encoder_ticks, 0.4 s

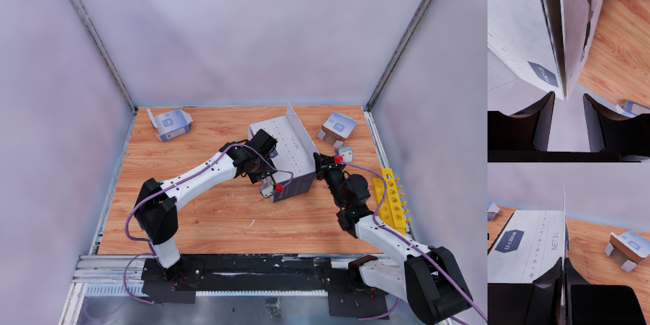R joints 22 65 23 47 2 0, 355 -169 220, 93 35 8, 35 -94 0, 2. L joints -45 100 87 -45 -8 112, 363 27 181, 46 -26 -85, -33 83 -44, 40. Camera -146 34 953, 53 5 -85, 6 -100 -2
2304,2793,2315,2586,2072,2046,2,1540,3183,3034,1530,1953,3317,40

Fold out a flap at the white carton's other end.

2304,2793,2315,2586,2071,2046,0,1531,3216,3060,1501,1934,3298,41
